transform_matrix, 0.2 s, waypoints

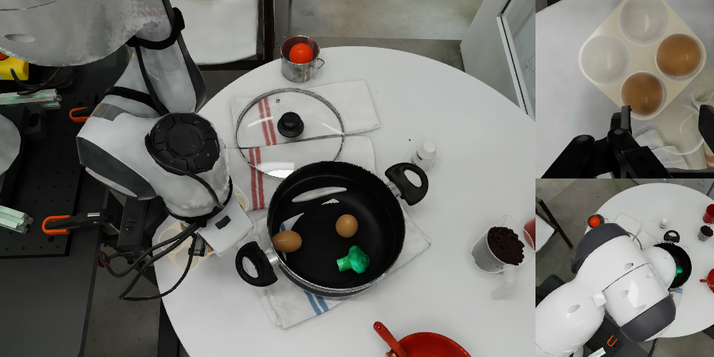R 338 -93 96, -12 11 -99, 12 99 10, 54. Camera 451 -351 765, 0 46 -89, 100 -6 -2
matrix: -0.986 0.116 -0.119 0.338 0.103 0.988 0.111 -0.093 0.130 0.097 -0.987 0.096; gripper: 0.054

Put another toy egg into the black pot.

matrix: -0.989 0.105 -0.102 0.337 0.095 0.990 0.100 -0.098 0.111 0.090 -0.990 0.093
